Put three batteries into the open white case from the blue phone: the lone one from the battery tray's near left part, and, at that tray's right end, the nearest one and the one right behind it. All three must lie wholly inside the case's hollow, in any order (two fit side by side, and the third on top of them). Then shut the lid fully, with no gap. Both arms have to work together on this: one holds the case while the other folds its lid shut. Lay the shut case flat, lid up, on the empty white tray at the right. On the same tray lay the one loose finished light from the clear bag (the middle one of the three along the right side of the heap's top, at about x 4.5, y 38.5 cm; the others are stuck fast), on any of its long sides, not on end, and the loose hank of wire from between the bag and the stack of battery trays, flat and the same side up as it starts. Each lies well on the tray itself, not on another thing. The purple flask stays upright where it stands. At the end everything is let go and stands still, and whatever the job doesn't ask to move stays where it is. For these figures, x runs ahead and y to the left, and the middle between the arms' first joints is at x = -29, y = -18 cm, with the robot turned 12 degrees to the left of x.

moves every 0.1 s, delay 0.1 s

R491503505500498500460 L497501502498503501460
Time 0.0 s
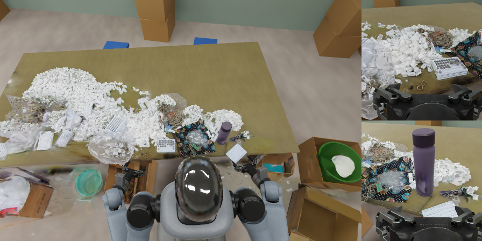C559 R587792352473558576595502532103e595744204 L429792348522557579596500473103e442757204

R481507510500496500460 L495502505496507502460
R474509515500494500469 L491503507494509503460e446492515
R471511516499493499488e529506519 L489504507493510503464e440486518
R470511517500493499500e532505521 L488505507493510503476
R468511516500493500500 L488505507494509503488
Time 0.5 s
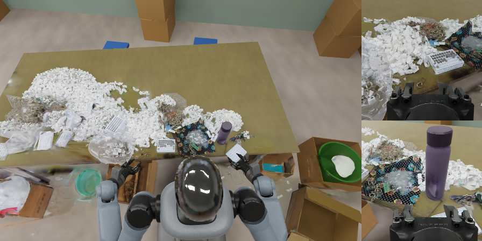C559 R578795357468559574592501539062e601747210 L427793350530564571592500461050e424755208

R469511516499494500500 L488504508494510504500
R470510516499494499500 L489504508494510504500e450473525
R469510515500493499500e525509529 L489504508494510504500e452468526
R468510514499494499500e525508531 L488507505493510505500
R468510513498494499500 L489506506494509505500
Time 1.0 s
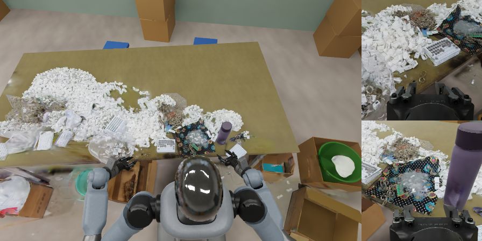C559 R562801364460560570587501549062e611753223 L422794354538573556583500444038e399745220

R466508512499494500500 L490504508494509505500
R468508512499495499500 L490504508494510506500e466464533
R467508510498495499500e512512533 L488504508495510506500e469461533
R466506510498496498500e522505540 L488506506494510506500
R466507508498496498500 L488506507494509506500
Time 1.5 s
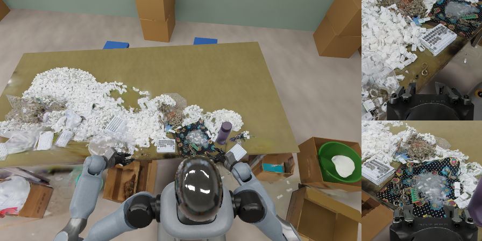C559 R543806370455563563582501557062e617761242 L417796357540583539570501428038e381728237

R465506507498495498500 L489504508495509506500
R466507506498496497500e529489562 L489504508495509507500
R466506506498496497500 L489504508495509508500e487466536
R465505505498495498500 L489504508495508508500e490467535
R467505506498496497500e505495561 L489505507495508508500
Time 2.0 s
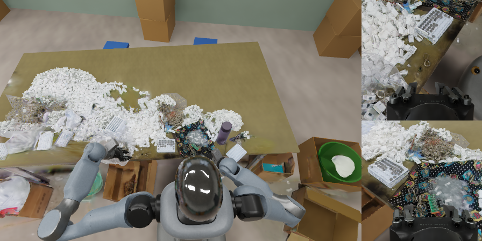C559 R524809372453567558578501562062e628759270 L412798361534591524556501417038e373713255

R467505505497497497500e500495562 L490505507495508508500
R466503505498497497500 L490505507495508509500
R464503505498497498500 L490504507495508509500
R463504503498497498500e483500550 L490505507495508510500
R466504505499497498500e481499547 L490505507496507510500
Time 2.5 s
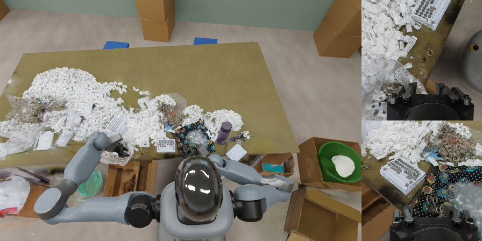C559 R507811373454572552575501566062e624759298 L407800365522597511543501410038e371700272

R465503503499496498500 L491504507496506510500
R465504503498497498500 L490505507496506510500
R464504501498498498500e473502537 L490504507496507510500
R466504502499498498500e473501533 L490505506496506511500
R464504501499497499500 L491505507497506511500
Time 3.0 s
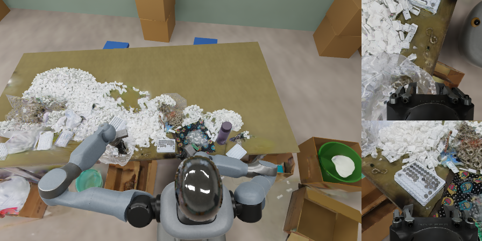C559 R488813373454575547572501569062e610761317 L403802369505600502531500405038e374690288

R465505500499497499500 L492505507497506511500
R466505498e471501524 L491506507497506511500e515481530
R465504497499498500500e471498524 L491506508498507511500e517481529
R465503497 L490505507498507511500
R466504497499498499500 L490507508499506511500
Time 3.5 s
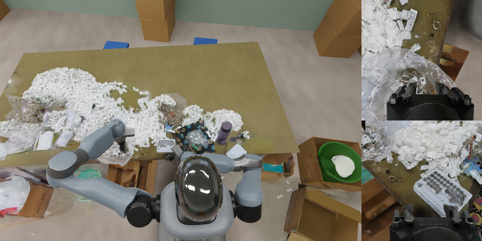C559 R470815371452576544569502572062e595762328 L398805373485599497519500402038e380682303

R465505495499497500500e470496520 L490510507499507511500
R466504497e472491522 L490511505498507510500
R468507501 L490514505499507510500e519494527
R466510502500498500500 L489518506500507511500e520496527
R470511503e472491516 L490517503499507510500
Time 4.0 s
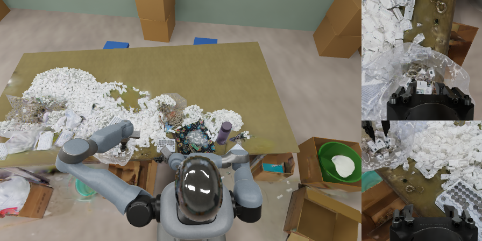C559 R452817368450576541567503575062e579762335 L393810377466594499506501400038e387679316

R483507504e482485518 L494511501499504506500
R488507506 L495507501500502503500
R488510508 L496505502500502503500
R487510506e485487513 L497505501500502503500e511495510
R490508506e488483515 L498504502e511494510
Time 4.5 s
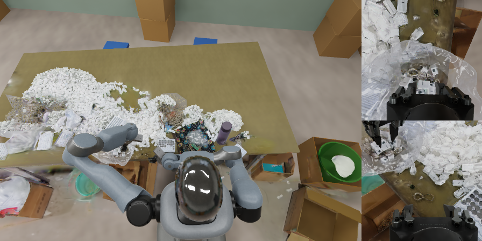C559 R442822370450576541566503575062e570759339 L391815377458591501500501400038e392680322

R493505507 L497502501500502502500
R494505503 L497502501
R495504502 L499502501
R494503502e492489508 L499503500e509495507
R494504502e492488510 L499502501500501501500e511494509
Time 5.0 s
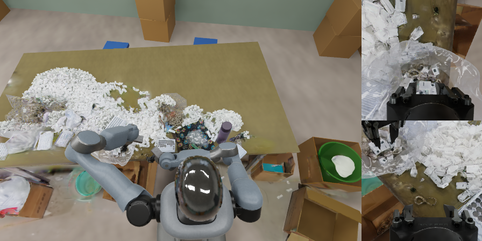C559 R439824372450577541566503575062e565755343 L390816377457590501498500400038e395678325

R495503504 L497500502
R496503502 L498501501500501501500
R497502501
Le506497504
Le505497504
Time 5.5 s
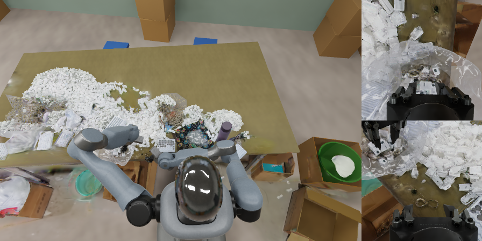C559 R437826373450576541566503575062e563752345 L389817378455589502497500400038e397677327

hold
hold
hold
hold
hold
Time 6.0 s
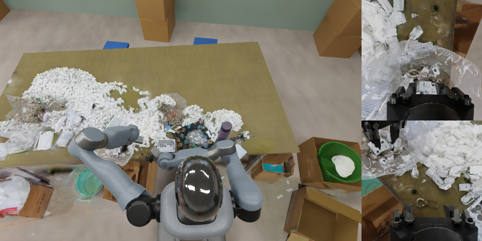C559 R437826373450576541566503575062e562752345 L389817378455589502496500400038e398676328

hold
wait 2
R499501501 L498501500
R499503501 L496502500
R498505501 L495504500500501500500
R499504501 L496503499e508496505
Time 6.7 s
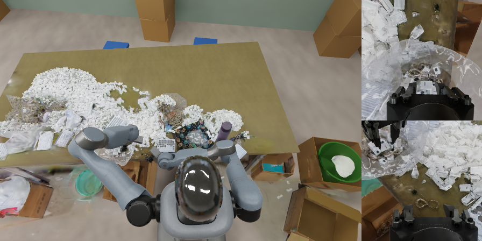C559 R436826373450576541566503575062e562752345 L389817378455589502496501400038e398676328

R499504500500499500500e498495503 L496504497e510494507
R499505500e497495503 L495502501500502501500
R499505502 L494503500
R499503501 L496502499
R499503501 L496503499500501500500
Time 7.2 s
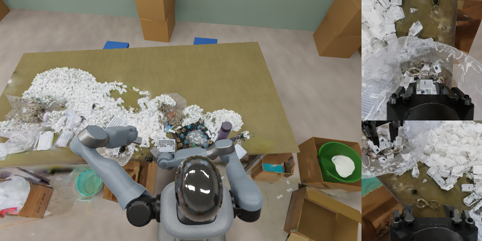C559 R435828373450576541565502576062e561751346 L386819378455589503494501400038e401675330

R498504501 L495504499e509496506
R498505501 L495505498499501500500e511495508
R499505500 L496501501
R499504499 L497502500
R499504499 L497503499
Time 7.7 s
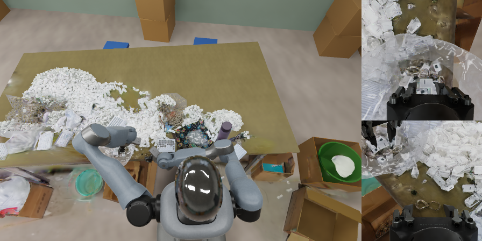C559 R435830374450576541565502576062e560752346 L385820378455589504492500400038e404674332

R500505499 L497504499e508498506
R501506499 L496504499e510497507
R500500500 L500500500
R500500500500500500500 L500500500
hold
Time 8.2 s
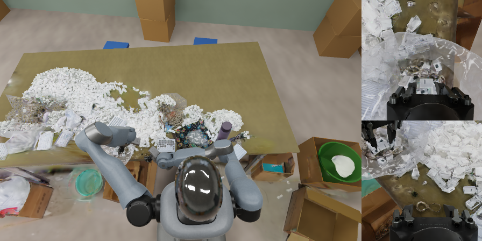C559 R434830375449576541565502576062e559752346 L384821378455589504492500400038e406673334

hold
R501501500500500500494 L501501499500500500494
R501501500500500500494 L501501499500500500494
R501501500500500500488 L501501500500500500488
R501501500500500500488 L501501500500500499488
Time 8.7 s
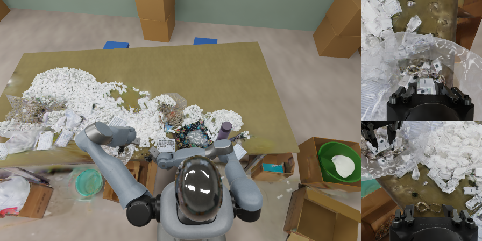C559 R433829375449575541565502576057e559752346 L384821378455589503493500400036e406673334

R501501500500500500488 L501501500500500499488
R501501499500500500489 L501501500500500500504
R501501499500500500494
R501501499500500500494
R501501500500500500494
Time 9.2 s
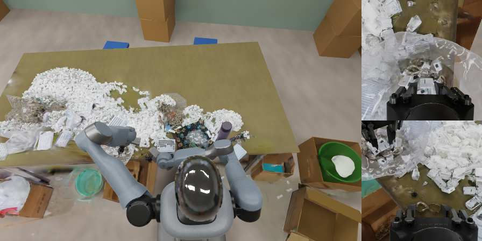C559 R433829375449575542565502576051e559752346 L384821378455589503493500400035e406673334

R500501500499500500504
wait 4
L502500500500501499514
L503499499
L503498499501500500496
L502497498501500500490e509494504
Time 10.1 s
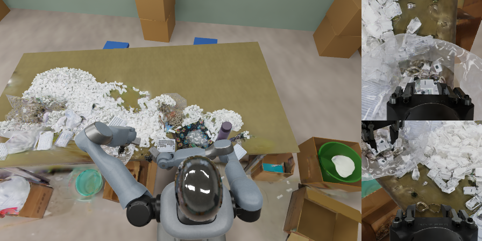C559 R433829375449575541565503576051e559752345 L384821378455589504492500400044e406673334

L502499498500500500488e509494504
L499498500499500501488
L499500499499500500488
L500500500500500500488
L500500499500500500489
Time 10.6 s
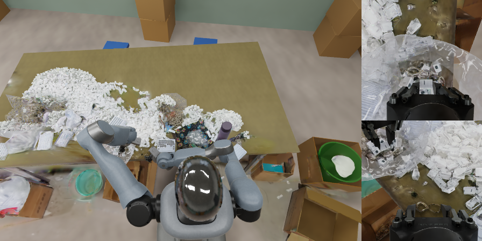C559 R433829375449575541565503576051e559752345 L385820378455589504492500400026e408671335

L500500499500500500494
L500500500500500500494
L500500500500500500494
L500500500500500500504
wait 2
R503490500 L501495500
R505478501 L503491500
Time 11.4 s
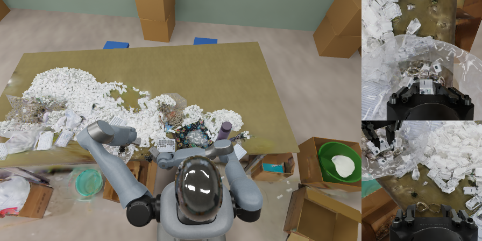C559 R433829375449575541565503576051e559752345 L385820378455589504492501400026e408671335

R513470504501501500500 L504486500
R519469505501502500500 L505484499
R522474504 L505485500e513483500
R525480504501502501500 L511487499500498498500e515484501
R531488504501504500500 L516487499500497497500
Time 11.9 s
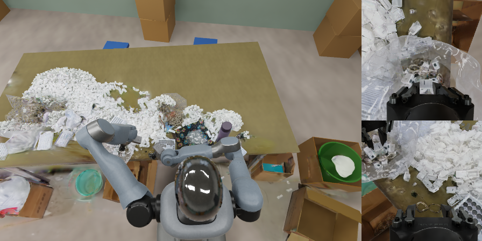C559 R444819376451577542567502574051e569748348 L388813378456590504493501400026e411665333

R533493502500504500500 L518487500500497496500
R518493501 L512493501
R519494502501502500500e516491501 L514497501500498497500e508495502
R527493502501504500500e522490500 L519500499499496495500e509496503
R535494504501505500500 L521499502500496494500
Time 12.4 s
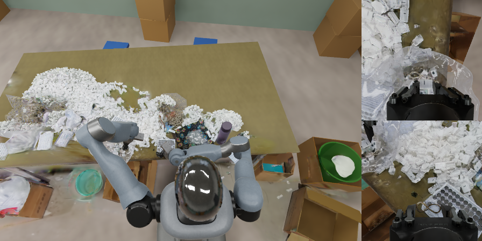C559 R459817378455577546572501570051e581745347 L396810378462593501499501400026e413661333

R519495501 L512499502500497496500
R519495501500502500500 L513500502500497496500
R528495501500504500500 L518500502500495495500e506498503
R536495504500506501500 L522501502500495494500e508497503
R518495501500503501500 L511500503501498497500
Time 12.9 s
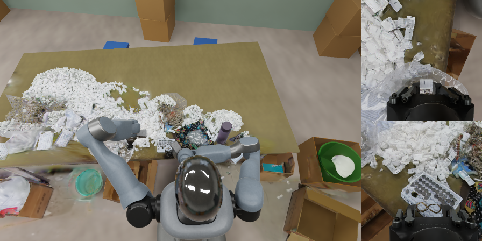C559 R474816379459577549577500564051e593743345 L406810378471596498507500400026e414660333

R519496500501503501500 L512500502501497497500
R527495500501505501500 L519500501500496495500
R536497501500507500500 L522501501500496494500
R518497499500503501500 L512501501501497497500e506498502
R519497500500503501500 L512501500501497497500e507497502
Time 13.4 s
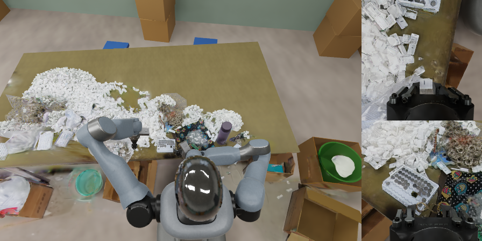C559 R489816380463577552582500557051e604741339 L414811379479598498513500401026e414660333

R528496501501505501500 L517501499500496495500
R535497501501507501500e526502478 L521501500501495494500
R519497499500504501500e515504484 L513501500501497496500
R519497499500504501500 L513501498500497496500
R528496501501505501500 L518501499501496495500e504498501
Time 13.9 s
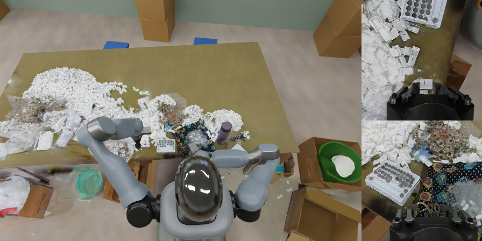C559 R502816380467577555586501550051e614741332 L422811379487599498520501402026e414660333

R536498502500507500500 L521502499501496494500e505498501
R519497500500504501500 L512501498500498497500
R519496500501504501500e514501483 L511500499501497497500
R528496501501505501500e518499477 L518501498501495495500
R535498500500507501500 L521501497501495494500
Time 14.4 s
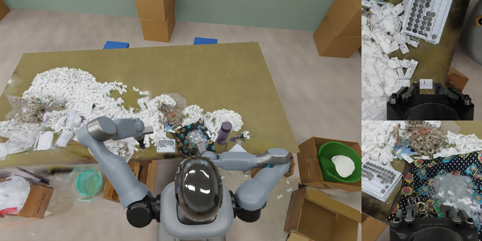C559 R517815381472577558591501542051e623738325 L430812379495600499527501404026e414660333

R519496501501504501500 L513501498501498496500
R519496500501504501500 L512502497501497496500e503498501
R528496501501506501500 L517502497501496495500e503498500
R536497501500507500500 L518501496501496495500
R519497501500504500500 L512500498501497496500
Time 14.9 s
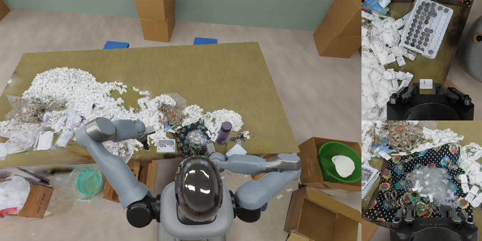C559 R532815381478577560595502532051e632734315 L439812378504600502534500406026e413660332

R519497500501504501500e509498483 L513501497501497496500
R527497499501506501500e513495477 L518501497502496495500
R536498499500508500500 L521502495502496494500
R519496501501504501500 L513502495501498496500
R520497500501504501500 L512501495501497497500e500500500
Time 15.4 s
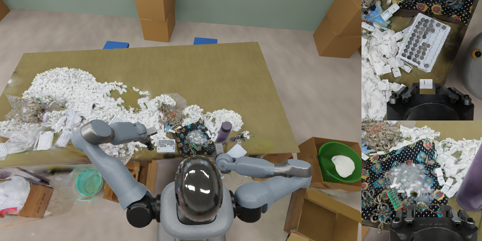C559 R546815381484577562597502523051e639730306 L446812377512599506540501408026e409662330

R528497498501506500500 L517501496502496495500e498501499
R536498498500508500500 L519501494502496494500
R519498499500505501500 L512501496501497496500
R520498499501505500500e505495485 L513502495501498497500
R527498496501507500500 L517502496502496495500
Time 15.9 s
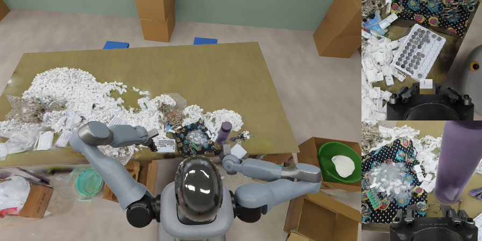C559 R560815379491577563599502513051e643724299 L453813376519598510546501411026e407663329

R536499495500508500500 L520502492502495494500
R520498498500505501500 L512502494501497497500
R520498497501505500500 L514502494501498496500
R527500493501507500500 L518503496503496495500
R534502490500509500500 L521504492502496494500
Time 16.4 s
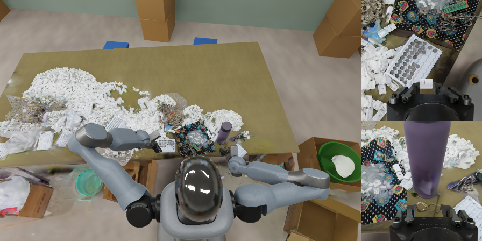C559 R574816377498577564600502501051e646719291 L461813375525595517552501415026e404666328

R519501494500505501500 L514503493501498496500
R519501495500505500500 L513506495501498498500e495512502
R527503492501508500500 L517510495501497497500
R531505490500508500500 L519512491501498497500
R520504493500505500500 L512508494
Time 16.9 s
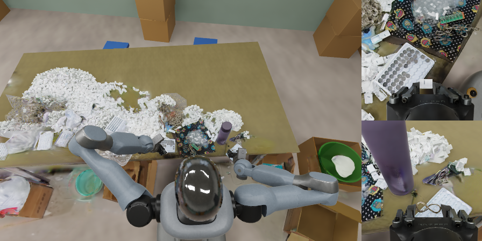C559 R588817373506577564599502488051e648713286 L470817373530593522557501418026e401672329

R516505499 L510508495
R514508500 L508509498
R516508500500501499500 L507509497
R512507501 L505507499
R509505502501501500500 L504506499
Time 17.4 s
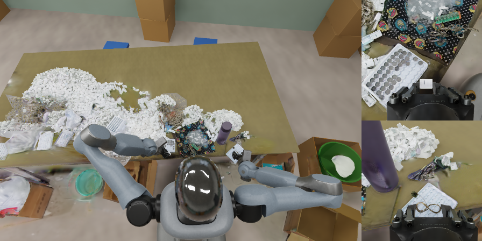C559 R596821371509577563599502484051e649710283 L474820371531593522557501418026e403676332

R508504501 L503505500
R505503501 L503504500
R505502501 L503504500e499506501
R505501502 L503504500e498506501
R505502502 L502504500
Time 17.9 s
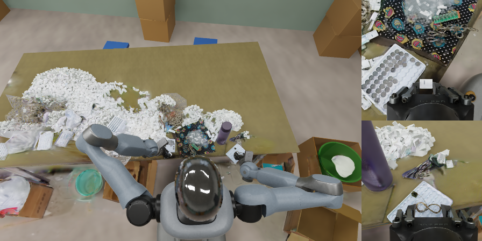C559 R599823371509577563599502483051e649709282 L476823371531593522557501418026e404678334

R505502502500501500500 L501503501
R503501502 L501502501
R501499502
R500498503
R499498503
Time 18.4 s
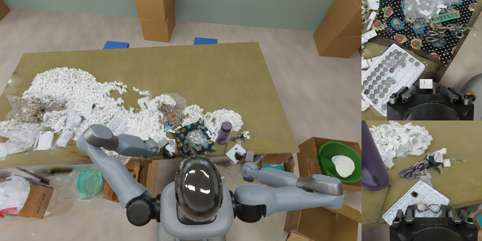C559 R601825371510577563598501482051e649709282 L476824371531593522557500418026e404679334

R499498503
R499498503
R499498503
R499499502
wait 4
R498501501501498500500 L500501500
R496502502500495500500 L500502500
R497504499499496500500
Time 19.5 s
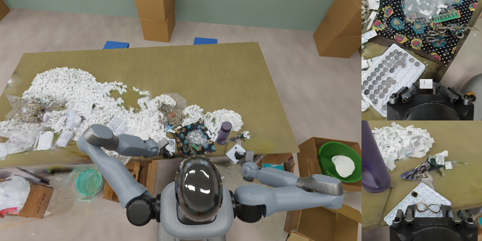C559 R600824372508576564599502485051e649709282 L476824371531593522557501418026e404679335

R499504499500496500500 L500501500
R497504500500495500500 L500502500
R500504498499496499500
R499504498499496500500 L499502500
R498505498499495500500 L500502501
